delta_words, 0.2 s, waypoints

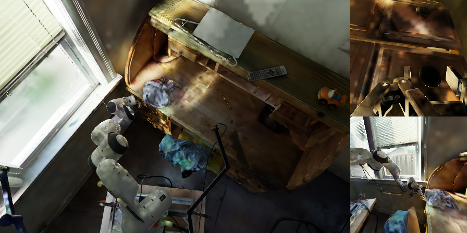R -291 1598 654, 26 85 46, -90 4 43, 54. Camera 1666, 0 95 32, 100 0 0

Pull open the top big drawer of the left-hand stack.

R left 1 up 1 near 1 tipaway 0 close 13
